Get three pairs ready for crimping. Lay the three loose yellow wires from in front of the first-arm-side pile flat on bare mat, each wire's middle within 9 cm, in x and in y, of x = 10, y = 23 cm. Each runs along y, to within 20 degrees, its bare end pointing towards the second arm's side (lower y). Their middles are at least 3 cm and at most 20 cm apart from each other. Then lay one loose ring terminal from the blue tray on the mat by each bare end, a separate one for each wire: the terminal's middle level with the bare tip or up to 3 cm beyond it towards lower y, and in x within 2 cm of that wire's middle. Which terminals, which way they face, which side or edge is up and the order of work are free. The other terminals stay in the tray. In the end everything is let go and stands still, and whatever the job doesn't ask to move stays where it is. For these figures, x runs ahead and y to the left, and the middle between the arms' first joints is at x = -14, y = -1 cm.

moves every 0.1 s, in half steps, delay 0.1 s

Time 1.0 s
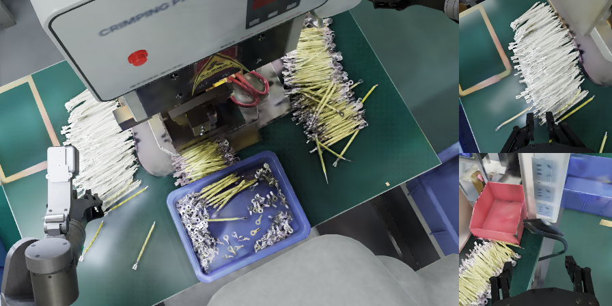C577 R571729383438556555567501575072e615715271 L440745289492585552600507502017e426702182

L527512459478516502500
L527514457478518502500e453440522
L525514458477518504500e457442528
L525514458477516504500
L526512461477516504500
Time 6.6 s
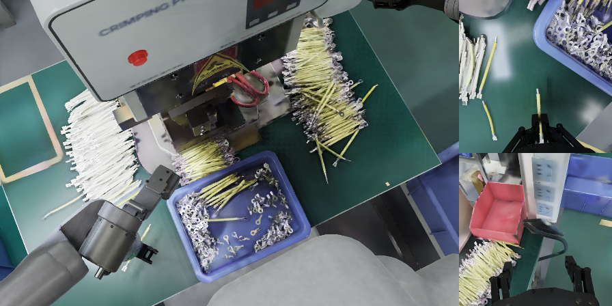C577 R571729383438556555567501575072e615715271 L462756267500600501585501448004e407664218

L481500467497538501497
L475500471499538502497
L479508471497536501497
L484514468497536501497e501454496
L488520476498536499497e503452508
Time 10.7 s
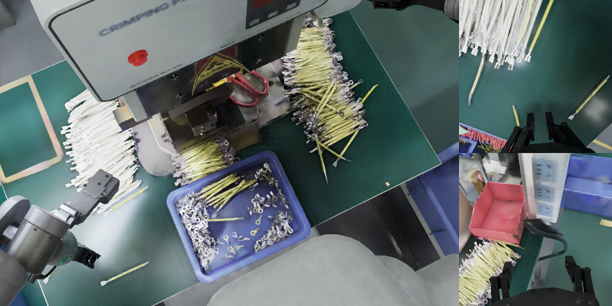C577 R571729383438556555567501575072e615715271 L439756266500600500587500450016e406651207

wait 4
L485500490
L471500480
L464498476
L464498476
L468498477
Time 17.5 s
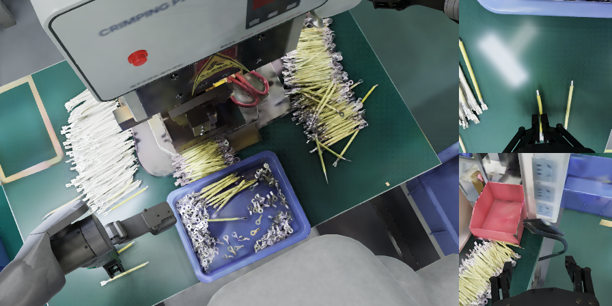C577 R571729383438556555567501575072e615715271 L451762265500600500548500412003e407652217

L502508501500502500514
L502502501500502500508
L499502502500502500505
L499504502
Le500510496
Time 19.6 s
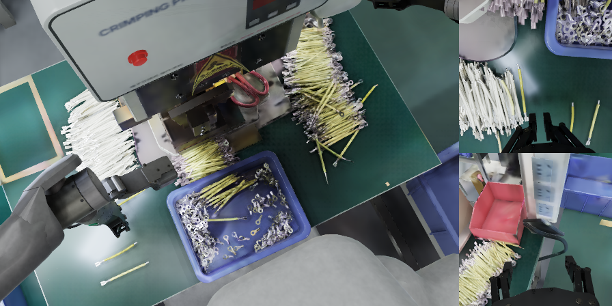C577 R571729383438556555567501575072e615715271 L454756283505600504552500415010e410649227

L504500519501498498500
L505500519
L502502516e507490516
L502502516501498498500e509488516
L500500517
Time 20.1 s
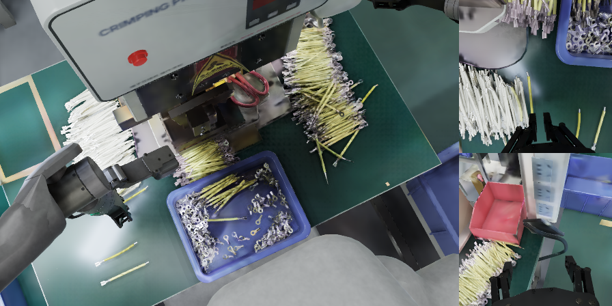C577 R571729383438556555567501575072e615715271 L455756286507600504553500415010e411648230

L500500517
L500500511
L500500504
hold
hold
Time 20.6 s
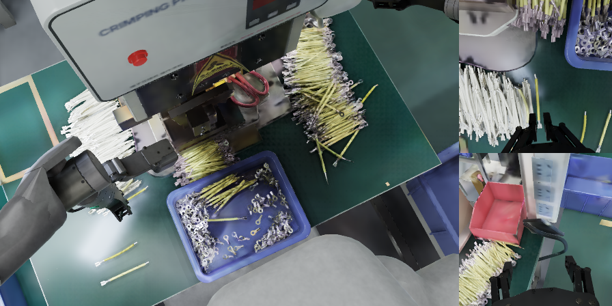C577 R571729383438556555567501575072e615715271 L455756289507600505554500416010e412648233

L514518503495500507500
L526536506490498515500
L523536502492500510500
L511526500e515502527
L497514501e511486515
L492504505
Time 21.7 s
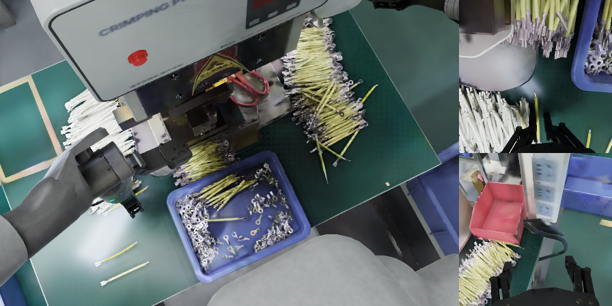C577 R571729383438556555567501575072e615715271 L458763290501600500554499416010e417650242

L497510501e507494509
L496506500499502502490
L496504500499500502490
hold
hold
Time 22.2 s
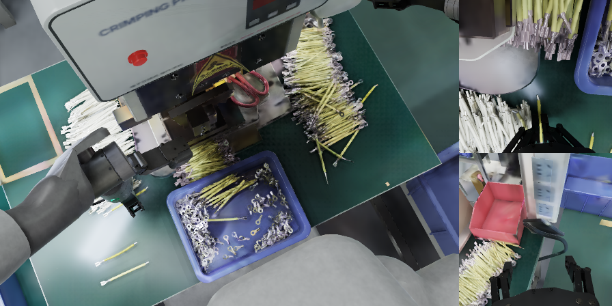C577 R571729383438556555567501575072e615715271 L458764291500600500554500416003e418649243

hold
L499490497
L499478497
L502458501
L501444503
L500462504
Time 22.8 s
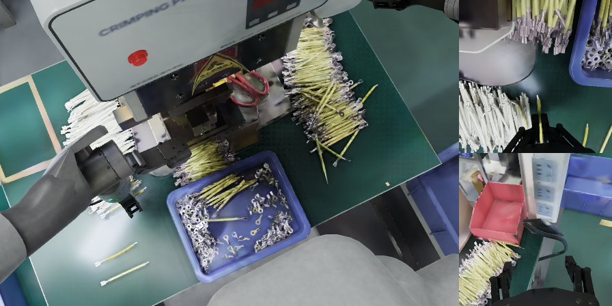C577 R571729383438556555567501575072e615715271 L458759290500600499554499416003e418646242

L500484504
L502496501
L502496501
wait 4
L491500479500506500497
L481500460500510500497
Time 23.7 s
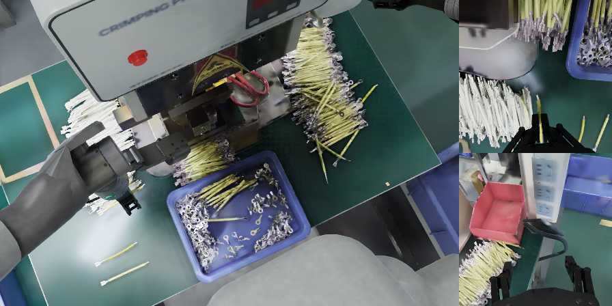C577 R571729383438556555567501575072e615715271 L457756290500600500554500416003e417643240

L476502450500510500497
L476500450500510500497
L479510455500508500497
L484518464500508500497e480518464
L487518472500506500497e482526469
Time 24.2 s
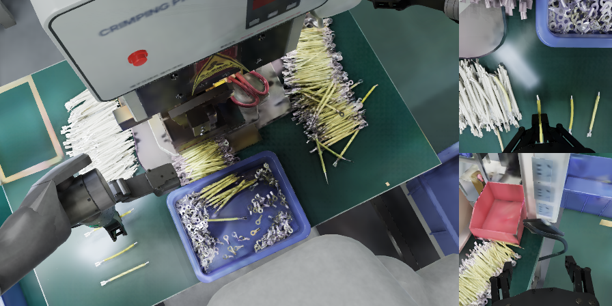C577 R571729383438556555567501575072e615715271 L452757280499600501546501411003e413641232

L497522480
L500522489
L498522493498502499497
L496518494e493526491
L496518494e492530488
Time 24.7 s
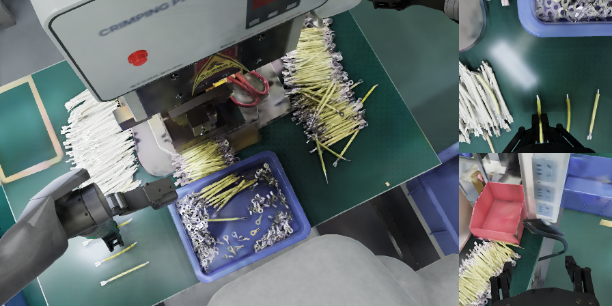C577 R571729383438556555567501575072e615715271 L451761276500600500543500410003e411646229

L500518494
L499512497
L498502499500500500514
L497496501502502501514
L499496502502502501512e495508490
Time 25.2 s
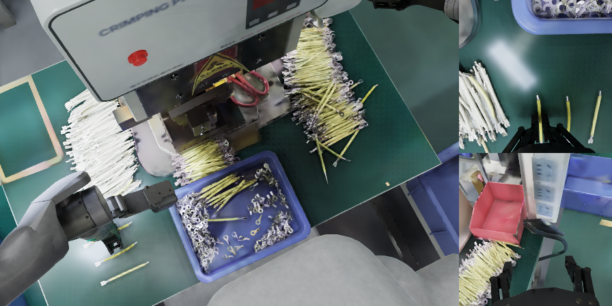C577 R571729383438556555567501575072e615715271 L450763275500600500543500410009e410649227

L500500500e497510492
L503504497
L501502496
hold
hold
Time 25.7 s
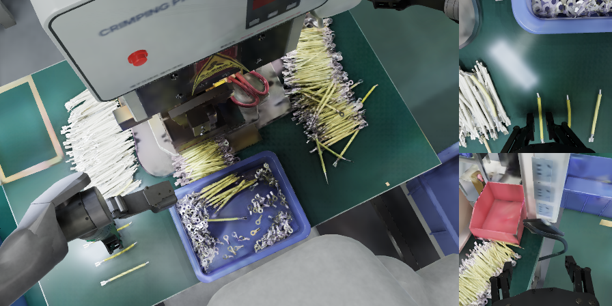C577 R571729383438556555567501575072e615715271 L450763275500600500543500410016e409650226

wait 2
L504480500
L509458499501500496500
L523450502503502493500
L532454501505502491500
L544472498505502491500
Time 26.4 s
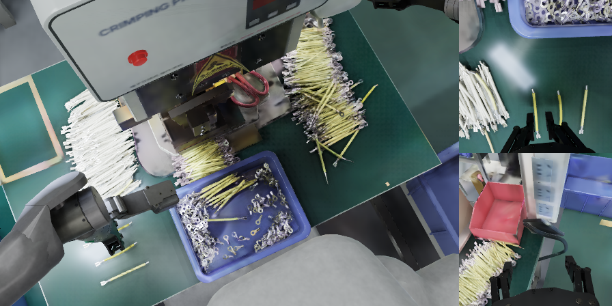C577 R571729383438556555567501575072e615715271 L454756274503600501542499409016e409647223

L548486497505502491500
L556496494504504491500
L557500492504504491500
L557500492504504491500
L557500490504502489500
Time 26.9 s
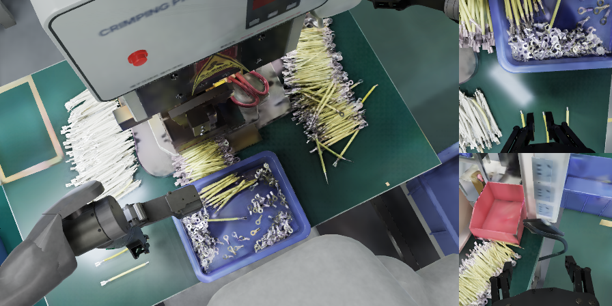C577 R571729383438556555567501575072e615715271 L466753274511599505540500409016e409649223

L557500492504502489500
L556500489502504490500e504508517
L557500492504504491500e507504522
L555500491504504491500
L556500489504504491500
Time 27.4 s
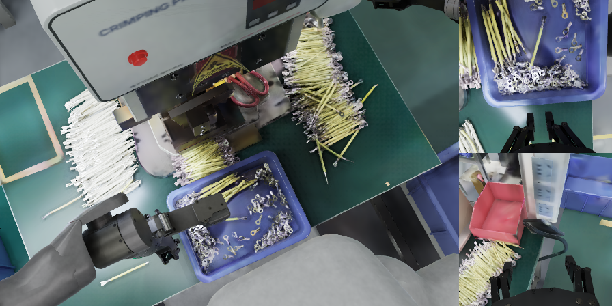C577 R571729383438556555567501575072e615715271 L480753272520598508539500408016e409653226

L557500492504504491500
L536500495502502494500
L532500495502502494500
L534500496502502494500e508498518
L537500493501504492500e509496521
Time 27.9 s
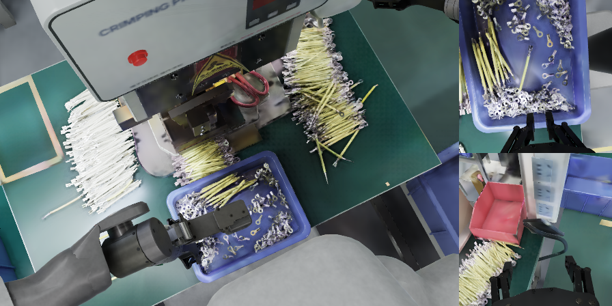C577 R571729383438556555567501575072e615715271 L491753270526596511537500407016e410657229

L519500496
L513500499
L518498498503500499500
L519498496
L517500496501502496500e506494511
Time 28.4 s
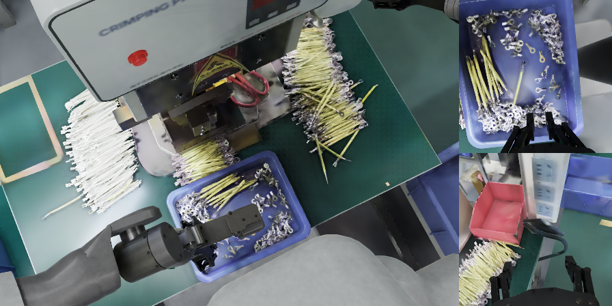C577 R571729383438556555567501575072e615715271 L496753270530595512536500407016e411657232

L516500498e506490513
L513500499
L513500499501502498500
L509500499
hold
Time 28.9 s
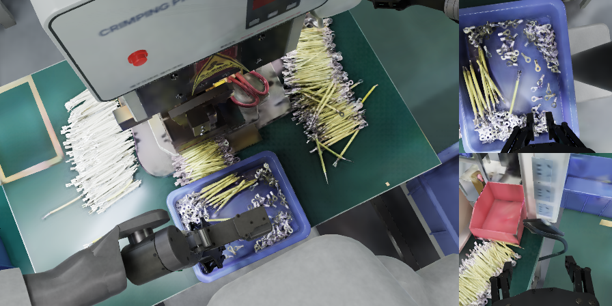C577 R571729383438556555567501575072e615715271 L499753269532594512535500406016e413657235

hold
hold
L518518505
L533536509
L529538507
L518534505
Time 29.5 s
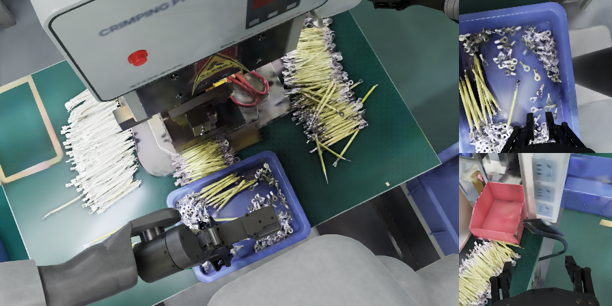C577 R571729383438556555567501575072e615715271 L503757270532594512535500406016e415660239

L505522504
L502516501
L499510502500500500490
L501510503500500500490
L499506502500498500487
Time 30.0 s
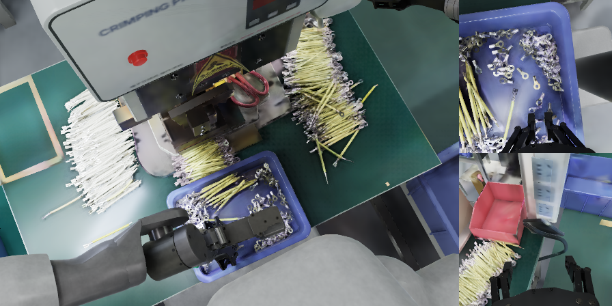C577 R571729383438556555567501575072e615715271 L505762271532594512534500406010e416664241

L500502500500498500493
L500502500500500500494
L500502500500500500494
hold
L499490502
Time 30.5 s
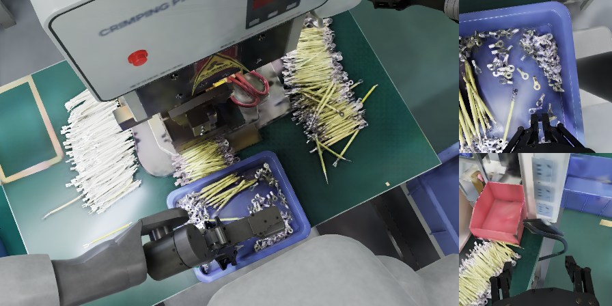C577 R571729383438556555567501575072e615715271 L505762271532594512535500406006e416664241

L499478502
L499456502
L499442504
L500460506
L498484506
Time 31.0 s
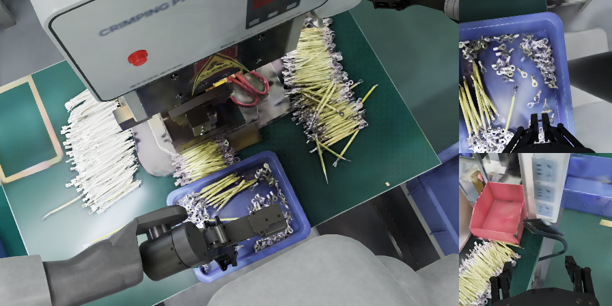C577 R571729383438556555567501575072e615715271 L505754270533594511535499406006e415660240

hold
hold
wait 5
L478500496
L457500490
L444500489
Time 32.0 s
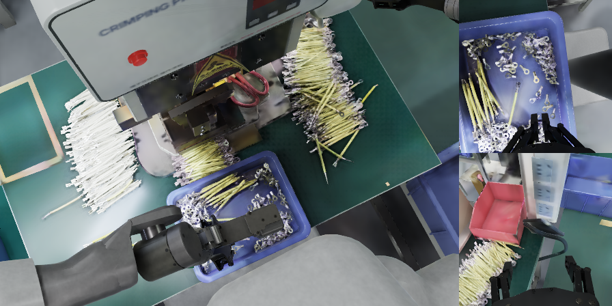C577 R571729383438556555567501575072e615715271 L503753270533594512535500406006e414658237

L445500487
L443500487
L443500487
L444500489
L444500489
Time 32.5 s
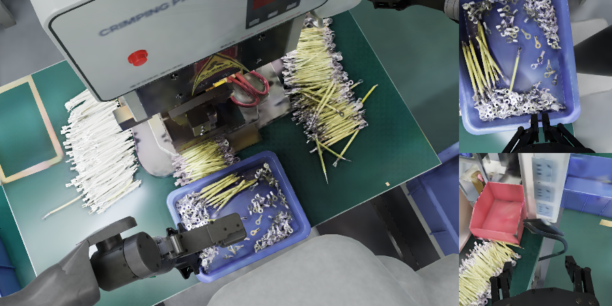C577 R571729383438556555567501575072e615715271 L489753267533594512534500406006e408653222

L445502487e487504428
L445504487e489512423
L456516487
L466526493
L474526494
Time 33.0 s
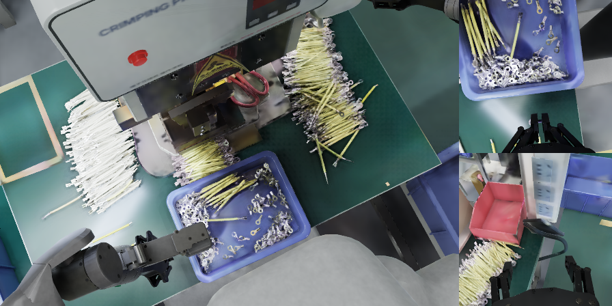C577 R571729383438556555567501575072e615715271 L476755264532594512534500406006e406653208

L482524495e499526480
L491524495e499530485
L497522497
L496520499
L496518500
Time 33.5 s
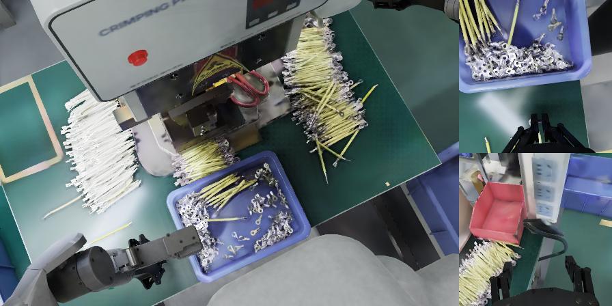C577 R571729383438556555567501575072e615715271 L473760263532594512535500406006e406657205

L496518499
L496514499e500516494
L496506499500500500514e500516489
L499500497500498500511
L498498499500500500508
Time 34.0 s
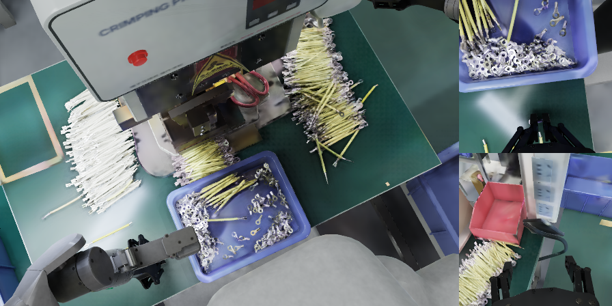C577 R571729383438556555567501575072e615715271 L473762263532594512535500406011e406659204

hold
hold
hold
hold
L503480503501504503500
L509458505501510503500
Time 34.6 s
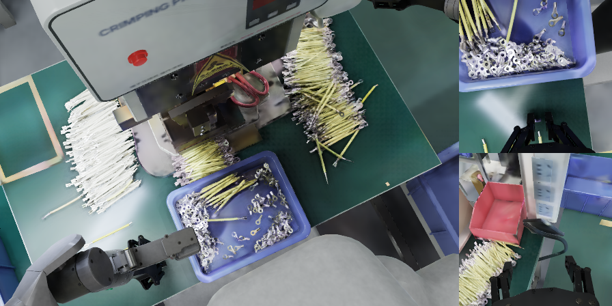C577 R571729383438556555567501575072e615715271 L472761263532594512534500406015e406658205

L525452512502524505500
L535460516502534507500
L549476519502540507500
L552490522502540507500
L552498522501540509500
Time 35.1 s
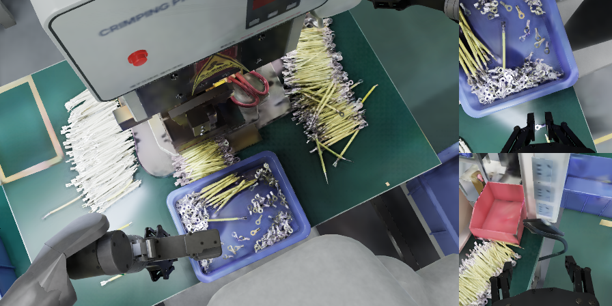C577 R571729383438556555567501575072e615715271 L480753265530595504510501401015e407654216

L552498522501538509500
L553500523502538507500e536500591
L553500523502540507500e541500587
L534500511500524504500
L529500509500520504500
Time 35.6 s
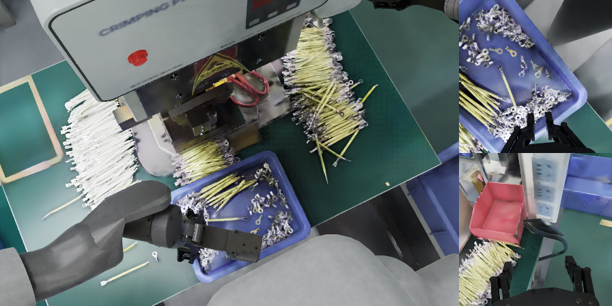C577 R571729383438556555567501575072e615715271 L492753271523597497478502403015e415653238

L531502510500522504500
L534500513500524504500
L518500509501514503500
L516500508501512503500
L517500506501512503500
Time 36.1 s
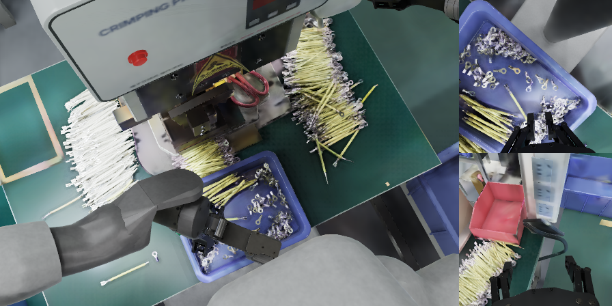C577 R571729383438556555567501575072e615715271 L498753272519598493463501407015e421652248

L519500507501512503500
L514500508501510503500
L514500508499510502500
L515498506499512502500
L512498507501510503500
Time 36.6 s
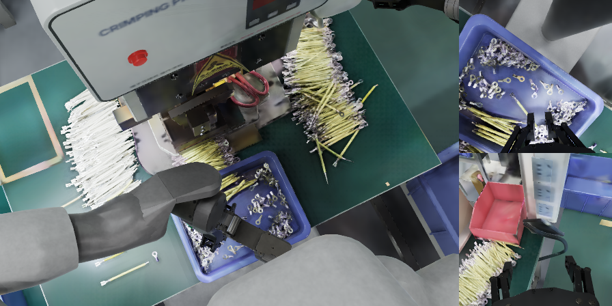C577 R571729383438556555567501575072e615715271 L502753274516598492454500411015e426651253

L507500505501506503500
hold
hold
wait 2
L508510497495500490500
L514518492490500481500
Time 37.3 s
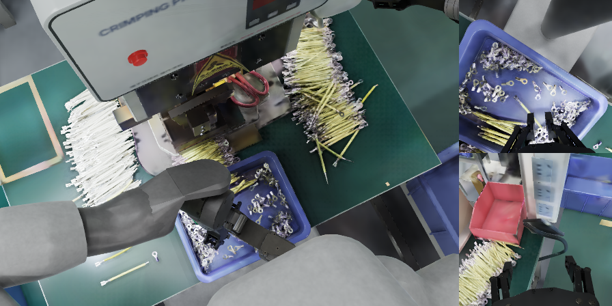C577 R571729383438556555567501575072e615715271 L504753275516598491450500413015e427651255

L513526490486498480500
L513528490486498480500
L510530491492498488500
L505532493
L505524493
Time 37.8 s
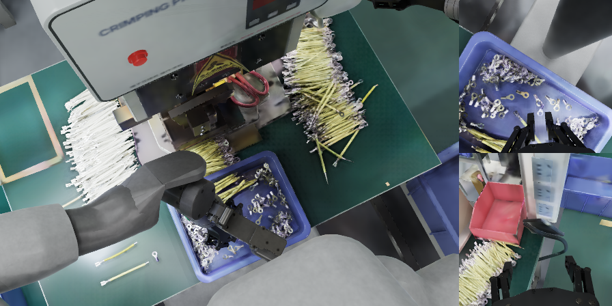C577 R571729383438556555567501575072e615715271 L507759273530594484451500413015e424657252

L502516494
L503510497500500500493
L503508497500500500493
L501506496498500499486
L501504498498500499491
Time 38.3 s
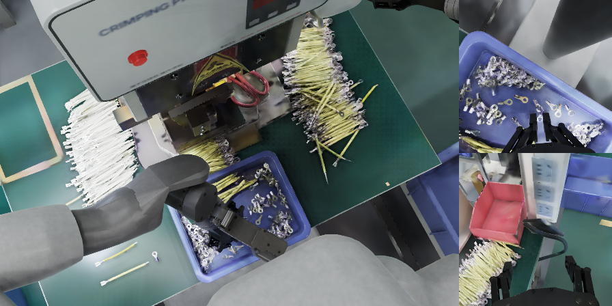C577 R571729383438556555567501575072e615715271 L507762273530594483450500413007e425659253

L501504498500500500495
L501502496
L502502494
L501502496
L501488498
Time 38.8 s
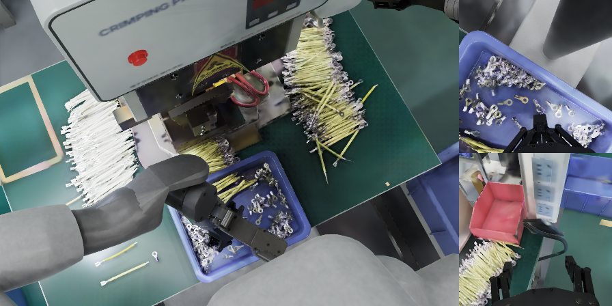C577 R571729383438556555567501575072e615715271 L507762273530594483450500413000e425659253

L501476498
L499454502
L499440504
L500458506
L500484506
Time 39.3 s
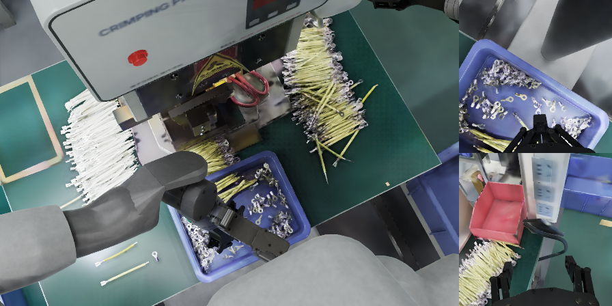C577 R571729383438556555567501575072e615715271 L507754272530594483450500413000e424655252

hold
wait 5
L497508501506506511516
L495516502515514521516
L498518499518520526513
L496520499518520526500
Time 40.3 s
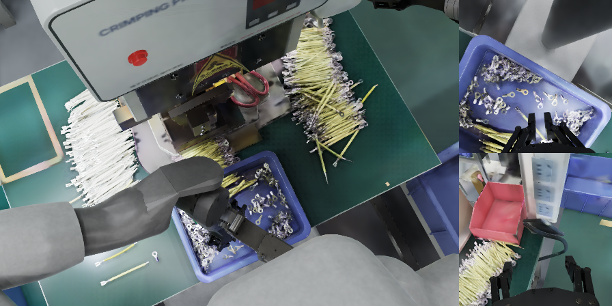C577 R571729383438556555567501575072e615715271 L506755273519597489446501416013e428652255

L497520501518520526500
L496520499518518526500
L498524499511512515500
L499528497502506505500
L498524499
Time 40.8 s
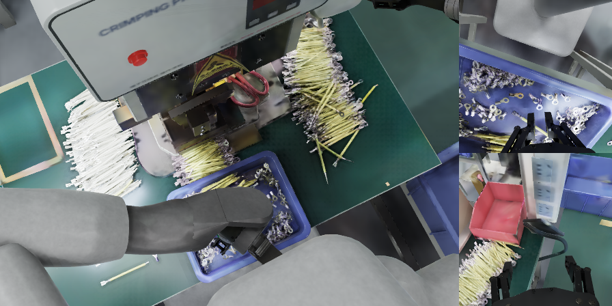C577 R571729383438556555567501575072e615715271 L505760273500600500435500424015e439650264

L503518499e496524499
L503512499501500498493e493522497
L503510499499498497493
L502506501500500500487
L500504500500500500491
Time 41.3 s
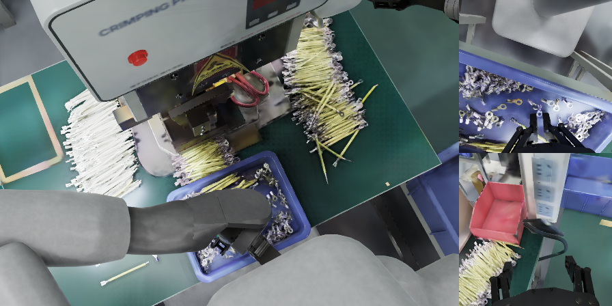C577 R571729383438556555567501575072e615715271 L505763273500600500435500424008e439654264

L500504500500500500492
L500504500500500500492
hold
L500490500
L500478500
L500452500
L499434502
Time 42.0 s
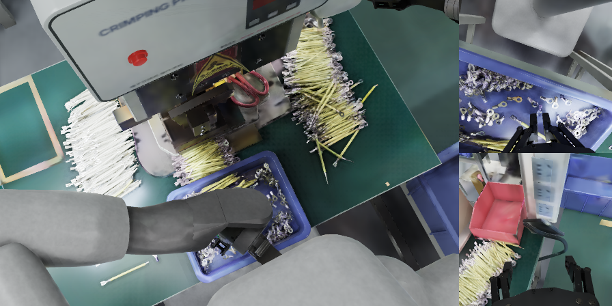C577 R571729383438556555567501575072e615715271 L505760273500600500435500424008e438652264

L500454504
L502484505
hold
hold
L479498498500488500492
L458498499500478500492
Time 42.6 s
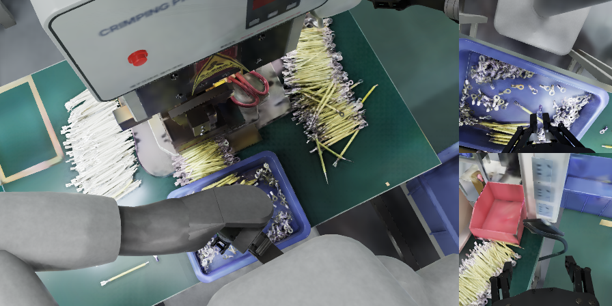C577 R571729383438556555567501575072e615715271 L505753273500600500436500423008e436647262

L447500499500474500492
L448500497500474500492
L448500497500472500492
L445500498500472500492
L445500498500474500492
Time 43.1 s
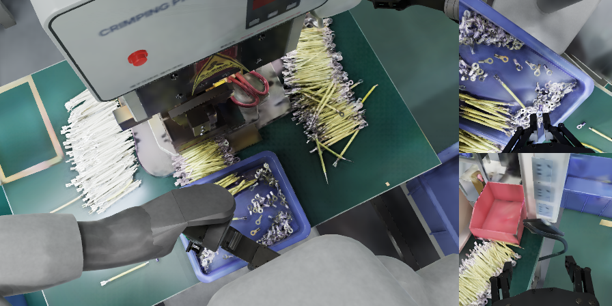C577 R571729383438556555567501575072e615715271 L492753273500600500455500411008e426648253

L448500497500474500492
L448500497500472500492
L447500499500472500492
L447500499500472500492
L447500499500474500492
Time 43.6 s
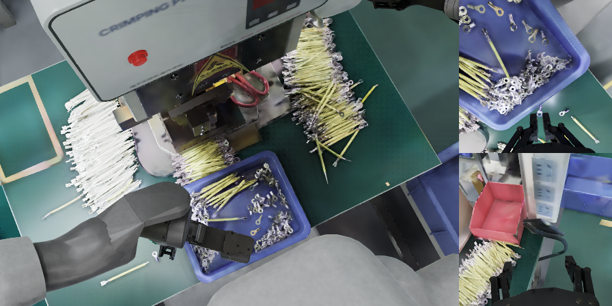C577 R571729383438556555567501575072e615715271 L479753273500600500478500402008e417649242

L447502499500474500492
L447506499500472500492
L457520500500474500492
L470528501500478500492
L480528497500482500492
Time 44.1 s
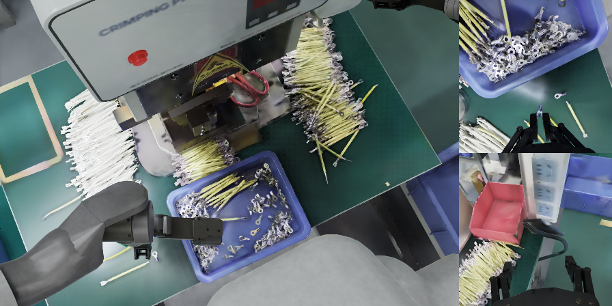C577 R571729383438556555567501575072e615715271 L467755273500600500500500400008e412651232

L486526497500488500492
L494522498
L496520499
L496518499500498500492
L496516499500496500492
